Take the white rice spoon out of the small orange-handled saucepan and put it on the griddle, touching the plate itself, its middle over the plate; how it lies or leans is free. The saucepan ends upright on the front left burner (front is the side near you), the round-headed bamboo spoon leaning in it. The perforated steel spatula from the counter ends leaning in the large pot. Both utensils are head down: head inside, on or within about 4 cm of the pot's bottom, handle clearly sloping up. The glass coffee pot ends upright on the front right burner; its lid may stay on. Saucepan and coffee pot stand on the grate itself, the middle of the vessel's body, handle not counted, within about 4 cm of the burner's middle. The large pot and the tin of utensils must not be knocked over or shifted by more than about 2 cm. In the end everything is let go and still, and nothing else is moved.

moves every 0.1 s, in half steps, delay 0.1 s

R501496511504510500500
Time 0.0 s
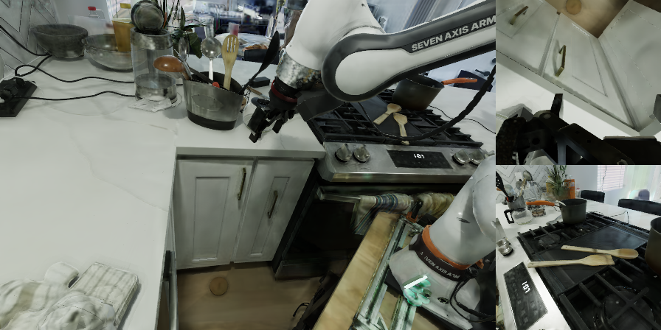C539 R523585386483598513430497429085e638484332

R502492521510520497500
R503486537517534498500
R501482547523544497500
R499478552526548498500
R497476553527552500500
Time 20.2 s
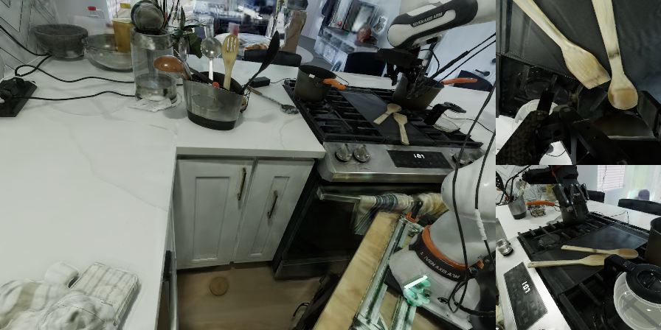C539 R667570493543590510454512588057e641490366

R409500523487486513500
R409500523488486513500
R411500524488486513500
R411500524488486513500
R411500524488486513500
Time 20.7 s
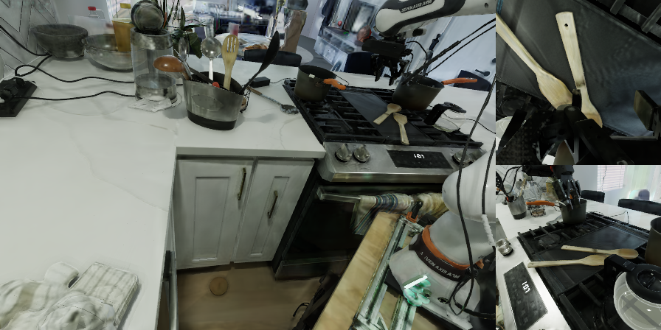C539 R647568496531595508442512580053e638492370

R410500525488486513495
R410500525488486513495
R410500525488486513495
R411500527490486512500
R411500527491484513500
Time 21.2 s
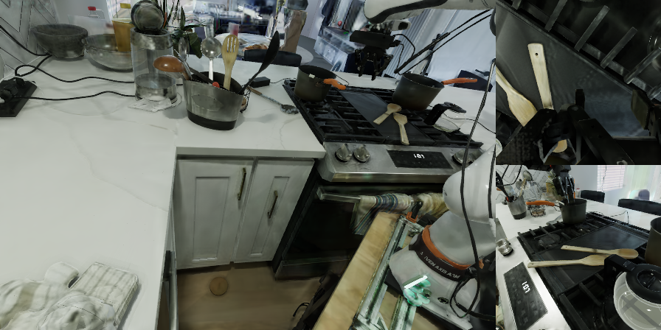C539 R630567498522597506433510573047e636494375

R409500528491484513500
R411500527491484513500
R411500527491486513500
R410500530491486513500
R410502530491486513500
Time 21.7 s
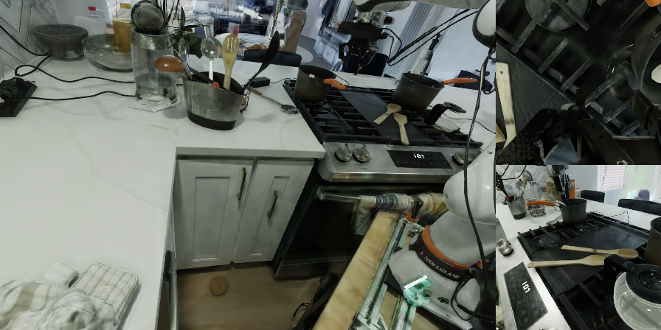C539 R612566501511599504423505564046e633498380

R409502532491484513500
R412502530491486513500
R437504527494490510500
R448506526495492507500
R454508523496494506500
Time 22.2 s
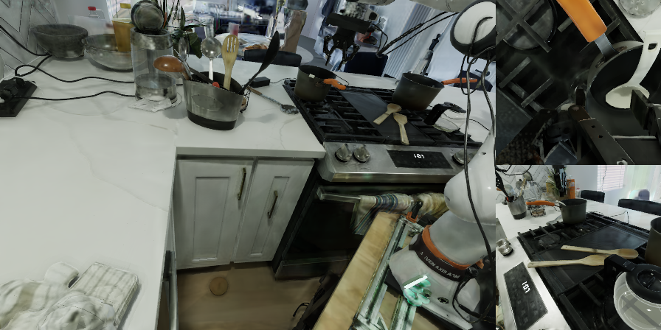C539 R595564504501600501416500555046e630504387

R455506522496494506500
R460508518496496506500
R470514515496498504500
R479520513
R486524512496500500500
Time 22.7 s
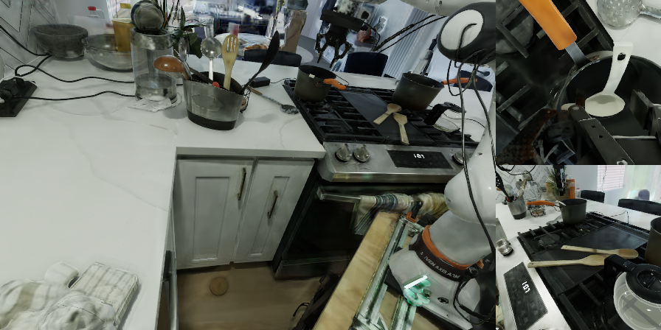C539 R587564506495600500413496550046e628508392

R487526511
R488526508497500499500
R488524508
R490522507
R494516510
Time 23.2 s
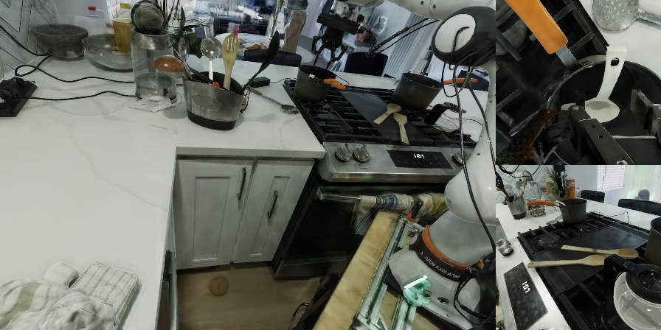C539 R585567507494600499412496548046e627510393

R498514510
R500512509
R500510509
R500510509
R500510509
R500510509
R502508508
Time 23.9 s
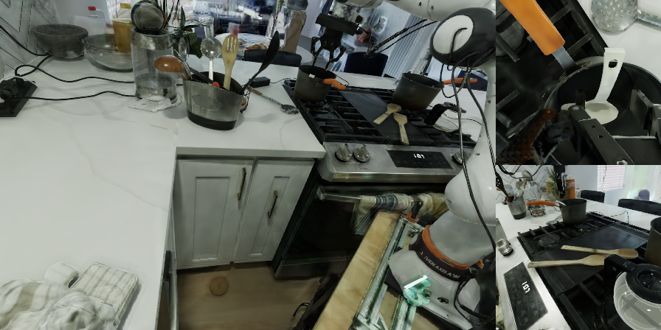C539 R584568507494600499412496548046e627511394

R503504505
hold
hold
R504498498
R504498498
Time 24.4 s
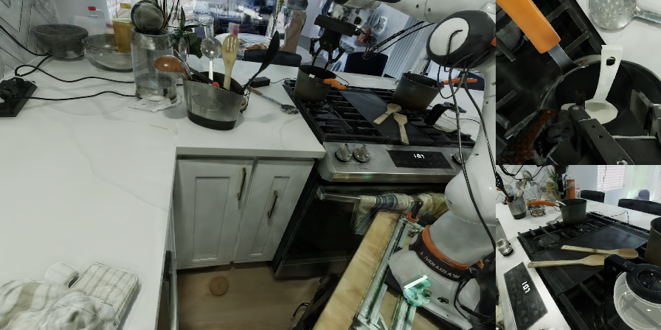C539 R584569508494600499413495549046e627512395

R505500497
R505500497
R505500497
R503500496
R503500496
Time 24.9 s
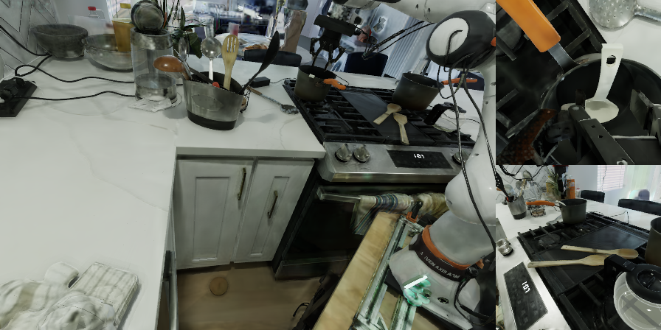C539 R584569508495600499413496549046e626512395

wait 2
R492522497501494502500
R485546496501490502500
R483560497501490502500
R485566501504490503500
R488558504504492503500
R494550505505492502500
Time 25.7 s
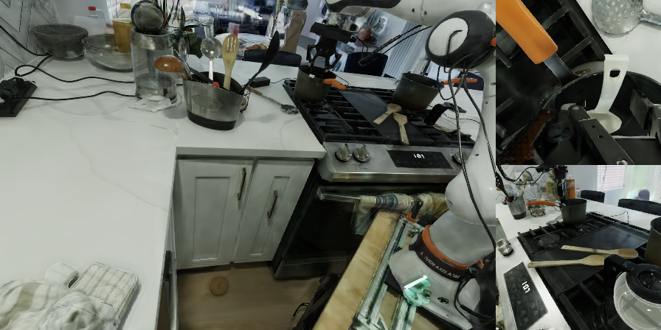C539 R582576507496600497412498548046e626512395

R496532506505492502460
R496520506506494504460
R496510506506494504460
R498506505504494504466
R497504504504494503474
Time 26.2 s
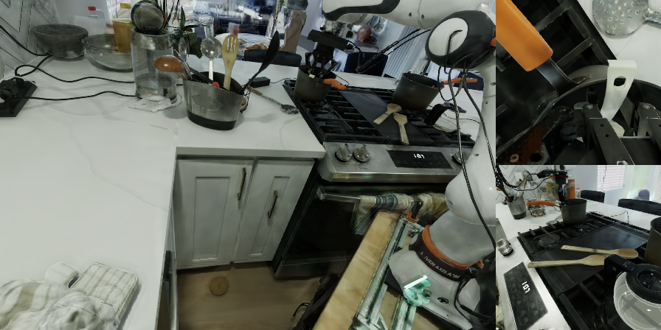C539 R582581507496600497412498548022e626512395

R497502504504494503482
R499502503504494503482
R500502500504496503482
hold
R502500495
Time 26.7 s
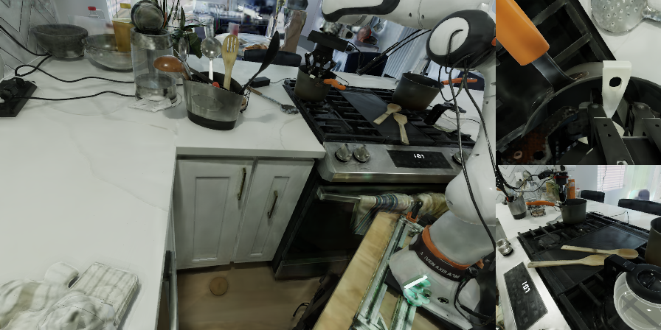C539 R581581508495600500411496546018e626511394

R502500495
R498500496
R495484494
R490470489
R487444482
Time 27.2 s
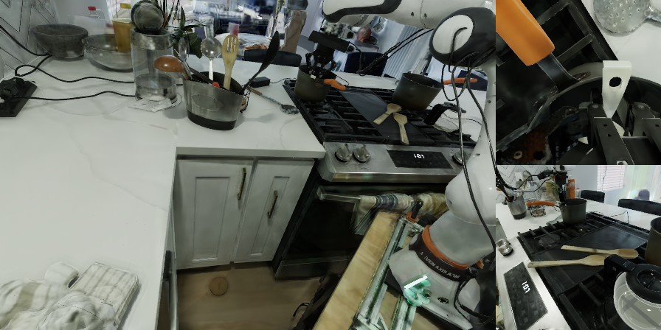C539 R582581507495600500411495545018e626509393

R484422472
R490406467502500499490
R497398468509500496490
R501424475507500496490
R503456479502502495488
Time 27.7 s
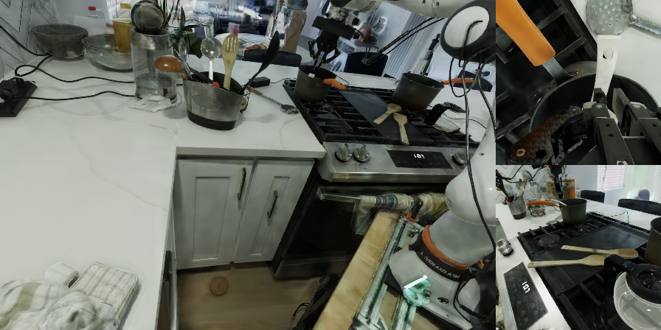C539 R580565504494600505410492543003e627505389

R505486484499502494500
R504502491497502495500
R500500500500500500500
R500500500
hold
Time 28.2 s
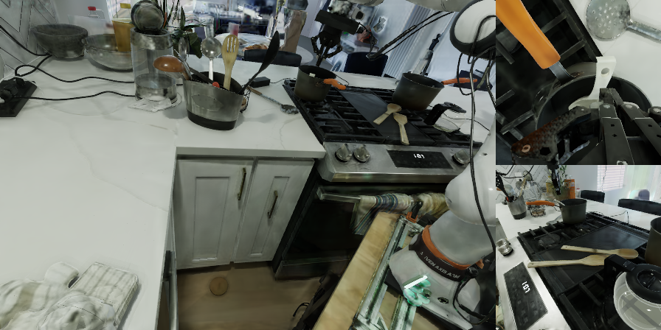C539 R580564502494600505410492543000e627503386

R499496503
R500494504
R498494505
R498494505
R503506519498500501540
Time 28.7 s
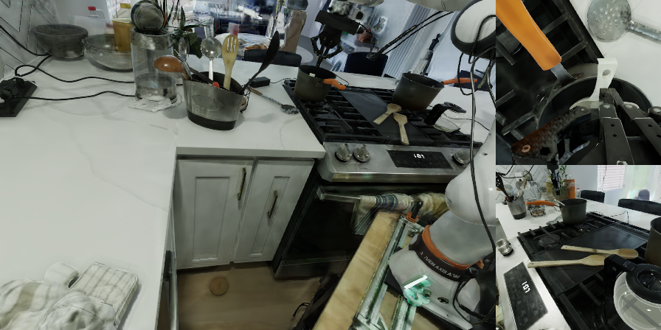C539 R580564502494600505410493543000e627503386

R506518530493500499540
R507532541491502500539
R505544547488502499531
R501560542489500501522
R496570533491500500514
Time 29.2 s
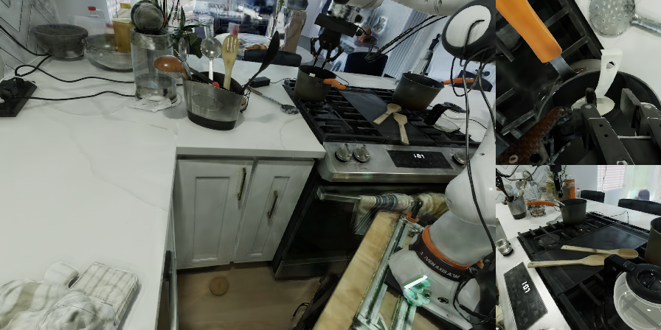C539 R582568505495600503410494544032e627506389

R493568521494498501505
R491562518
R490552516
R491546513
R494532510501500502460
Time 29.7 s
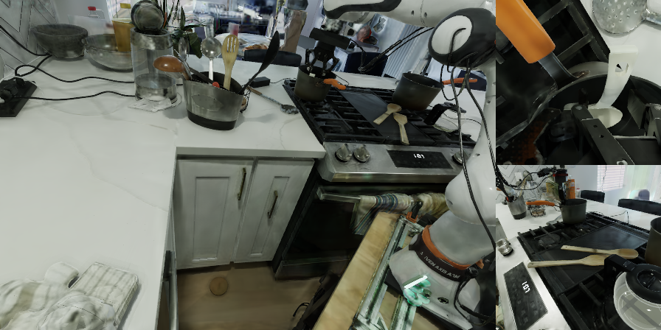C539 R582580508495600500410496544042e626511394

R493518508500500500460
R495510507500500500461
R496506509501500502470
R496506509501500502479
R496506509501500502483
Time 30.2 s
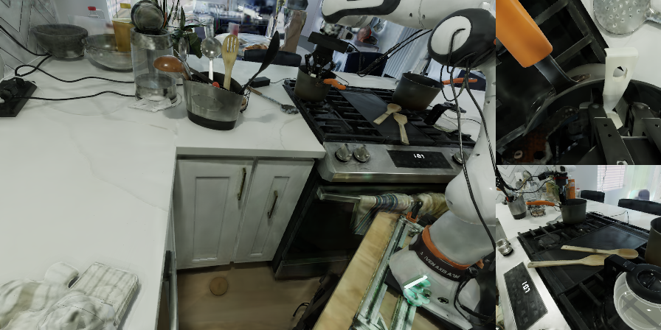C539 R581582508495600500410496544017e626511394

R495506507500500500483
R495504507500500500483
R496504506
R496504506
R496504506
R496504506
R496488500
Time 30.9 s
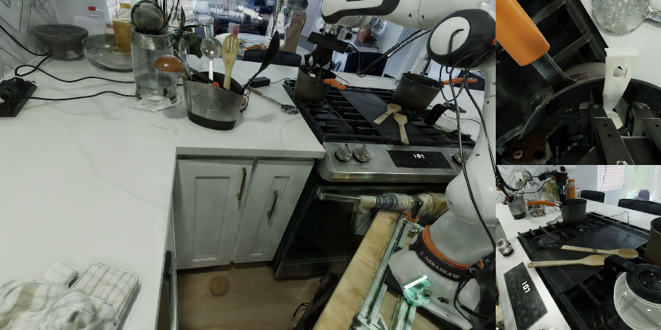C539 R581582508495600500410495544017e626511394

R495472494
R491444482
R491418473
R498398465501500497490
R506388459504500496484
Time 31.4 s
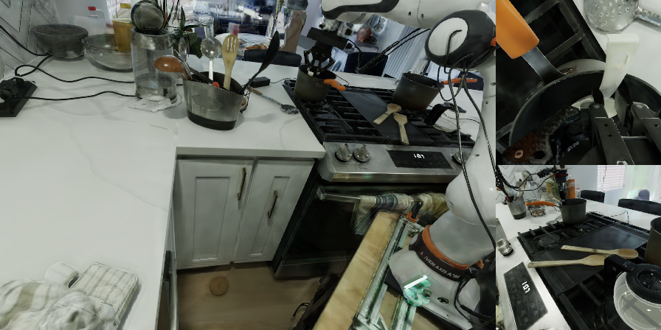C539 R579577509494600502410494543011e625511394

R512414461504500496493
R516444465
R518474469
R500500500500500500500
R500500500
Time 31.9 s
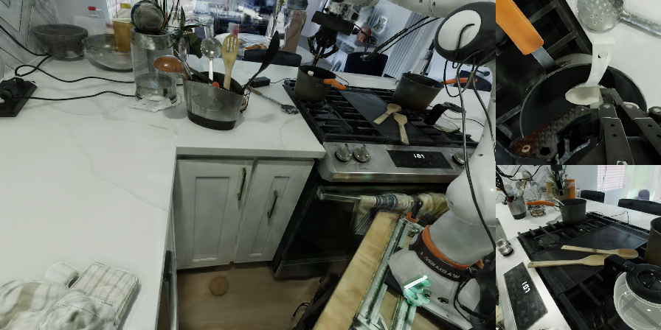C539 R578566508493600506410492542000e625508391

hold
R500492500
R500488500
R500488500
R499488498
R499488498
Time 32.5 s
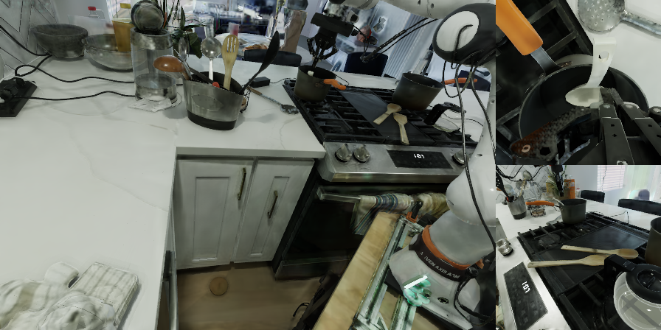C539 R578567508493600506410492542000e625508391

R501490497
R501492497
R502496495
R502498495
R502498495
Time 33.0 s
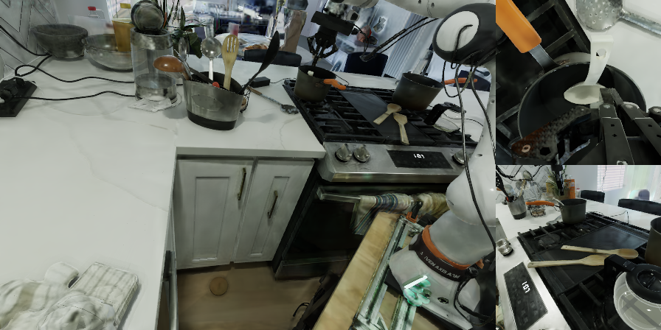C539 R578566508493600506410491542000e625508391

R502498495
R498496479492498497540
R494494465482496496540
R489494452475494495540
R485494452472494494536
R482508460479494497528
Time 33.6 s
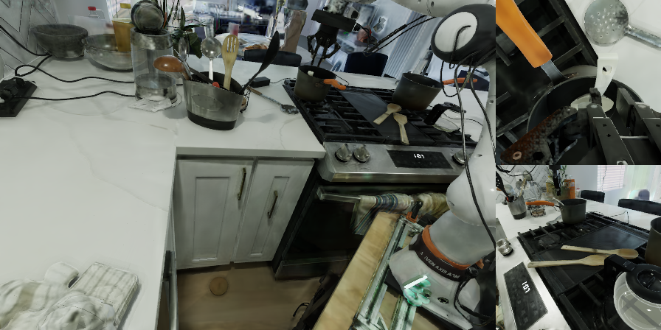C539 R577564501496600496409498540028e624509392

R483520470486496498520
R488522481491498500512
R494522483
R496524482
R497524481
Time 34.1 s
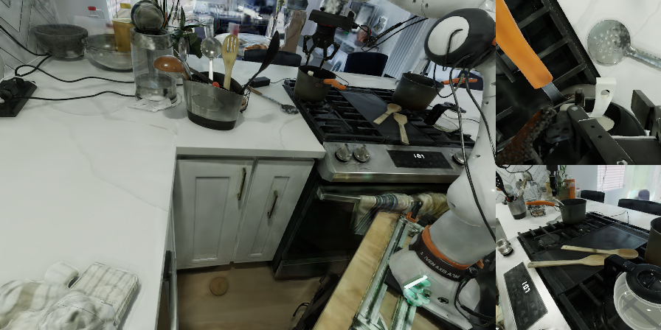C539 R575566498496600491408500539048e623511393

R497522481
R497520486
R499520489
R500520491
R501516493
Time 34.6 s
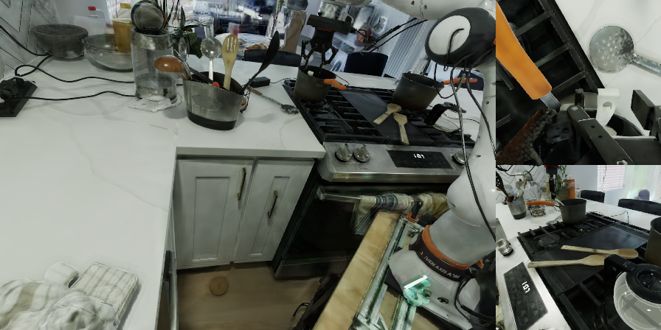C539 R574570496497599489408501538048e623511393

R503512492
R504506494
R502504495
R502502495
R502502495
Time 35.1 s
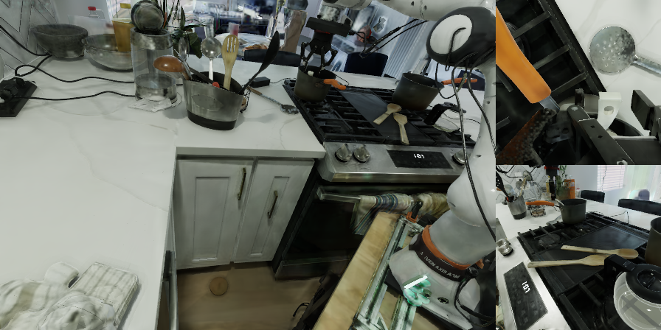C539 R574571496497599489408501538048e623510392

R502502495
R503500496
R504500498
hold
hold
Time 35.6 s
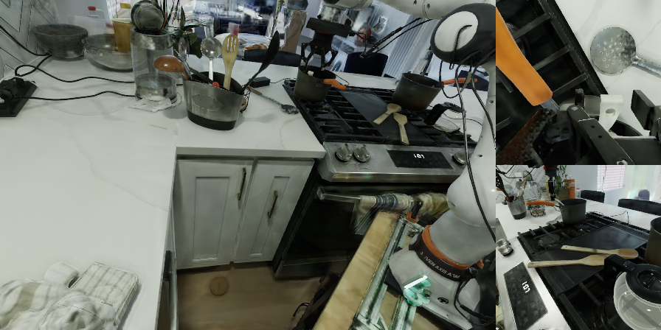C539 R574571495497599490408501538048e623509391

hold
hold
hold
hold
hold
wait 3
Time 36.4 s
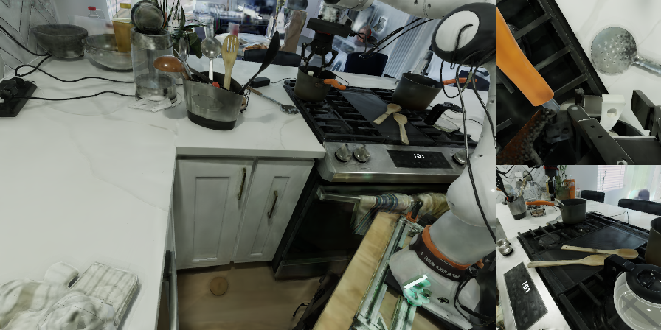C539 R574572495497599490408501539048e624508391

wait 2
R498504505
R498508510502502499500
R498508510502502499460
R497508508499502498460
R499508507499500498460
R499506507499500498464
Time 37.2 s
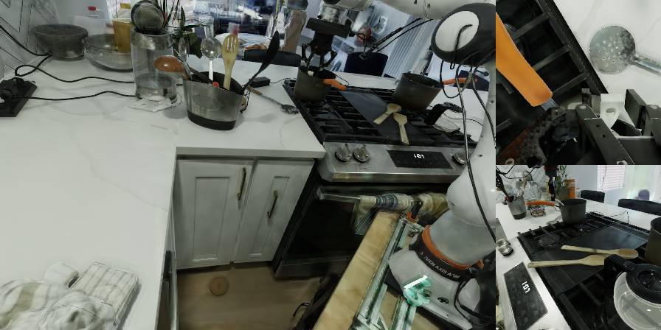C539 R574572495496599490408501540031e624509391

R499504507499500498473
R499502507499500498478
R498502505499500498478
R499502503499498498478
hold
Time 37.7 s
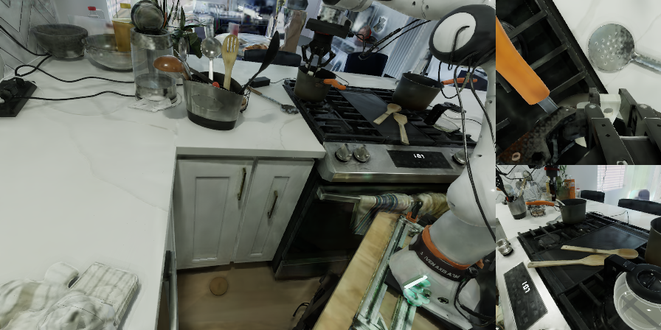C539 R574572496496599491408500540022e623509392

R503500496
R504500494
R504500496
R504496494
R502492495
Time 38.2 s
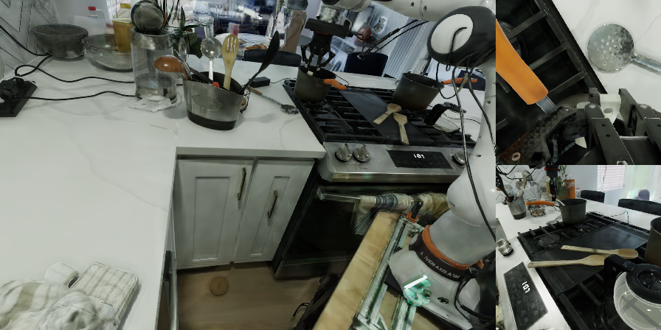C539 R573572496497599490408501540022e623510392

R502488495
R500482496
R501484497
R502488499
R504492500
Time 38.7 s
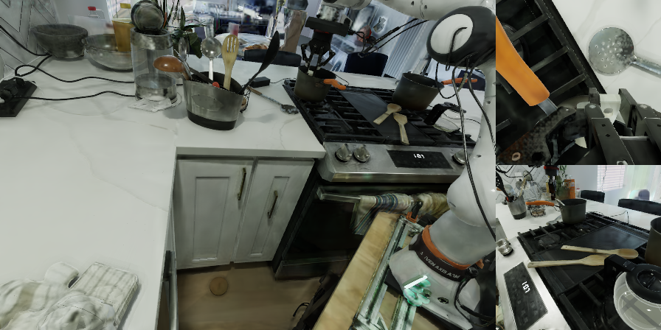C539 R573571495497599489408501539022e623510392

R504494500
R504494500
R504494498
R504496498
R504496498
R504496498
R504498498
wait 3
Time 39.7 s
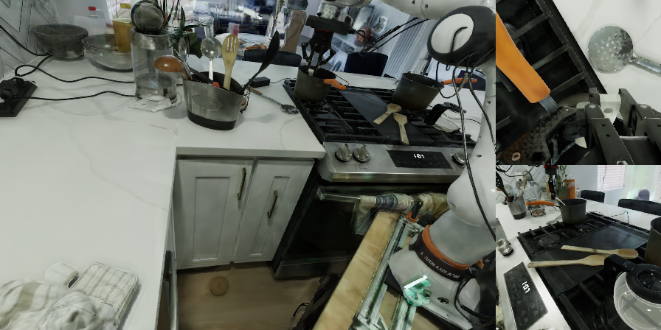C539 R573570496497599490408501539022e623510392

hold
hold
hold
hold
hold
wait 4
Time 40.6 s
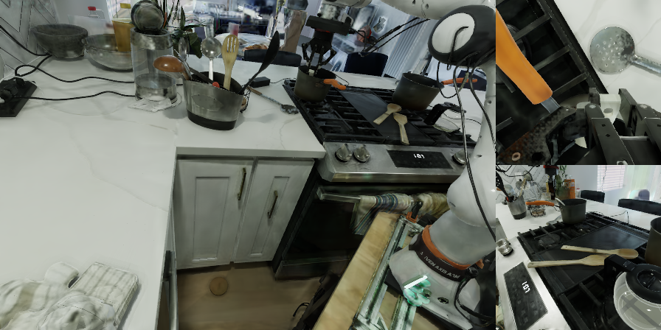C539 R574570495497599490408502539022e623509391

hold
R496484497
R495466494
R491440487
R487420479
R499412480512502496490
R512414483525504492490
R534430487537506484490
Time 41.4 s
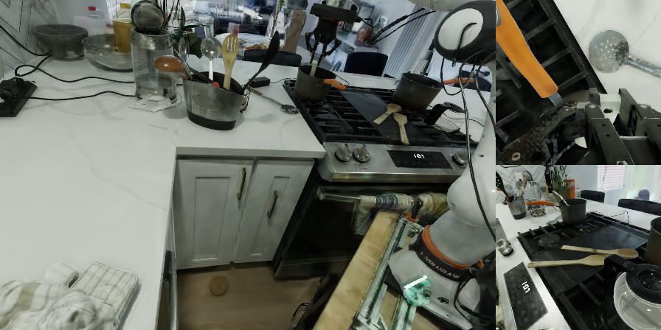C539 R574559493498600493408500539022e624506388

R550448488546508481490
R570472492546508481490
R585492491546508481490
R594512495539508485490
R594526500531508487490
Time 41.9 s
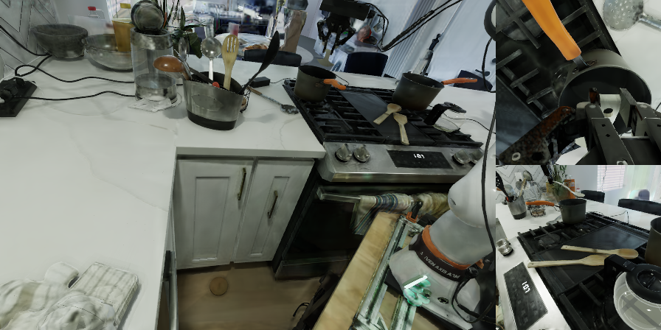C539 R585549495509598520409500541022e628494372

R589538504524506490490
R583542514521504492490
R579544519518504496490
R576544522516504496490
R572542524514502497490
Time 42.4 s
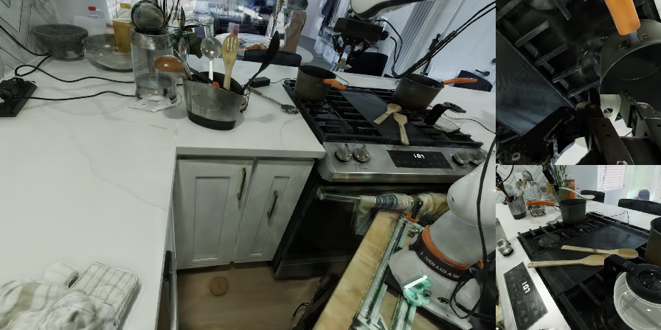C539 R605558497517593533410501544022e633489362

R570542528514502497490
R568542529513500496490
R568542529513500496490
R566544529513500496490
R566544529513500496490
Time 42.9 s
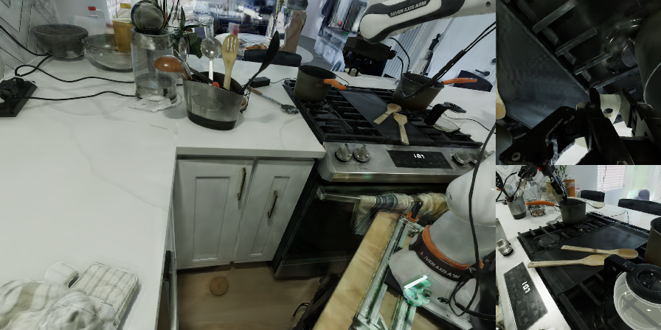C539 R620568501520590538411501546022e636488361

R565544532513500496490
R564546535513500496490
R564548538513500496490
R564552542513500496490
R561556546513502496490
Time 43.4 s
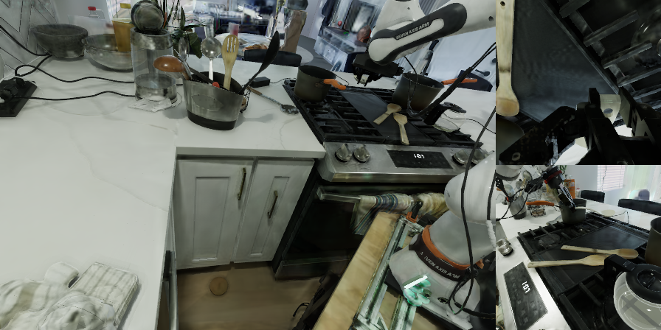C539 R634576503523587543411501546022e638488362

R561558546515502495490
R559560546515502495490
R557560547515502495490
R552560546516502496490
R542554544514500497490
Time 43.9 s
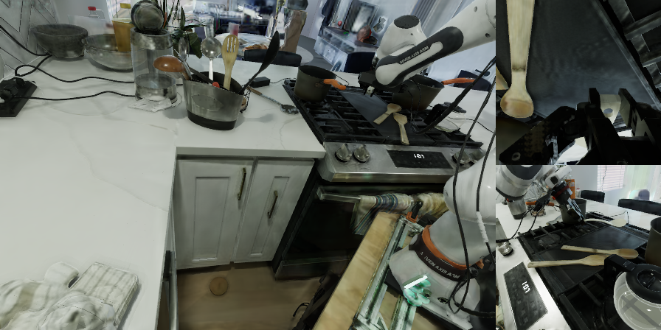C539 R649588507528583549412502547022e640491368

R531548540513500498490
R515530535508500498490
R503526532506500499490
R495524530507500501490
R493524530507500501490
